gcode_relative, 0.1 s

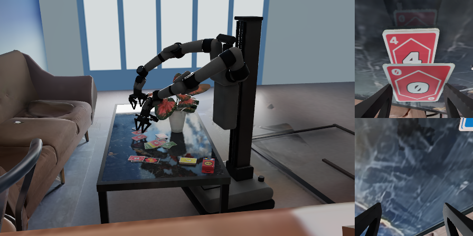R 430 -436 113, 3 -9 -100, 85 53 -2, 66. L 485 -153 53, 37 18 -91, -38 93 3, 53. Camera 924 1693 820, -33 -88 -34, -94 35 0

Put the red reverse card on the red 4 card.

T1 G91 G1 X0.0 Y0.0 Z0.0 A0.0 B0.0 C0.0 S68.0
T2 G91 G1 X-0.6 Y-0.9 Z-0.4 A0.0 B0.0 C0.0 S49.7
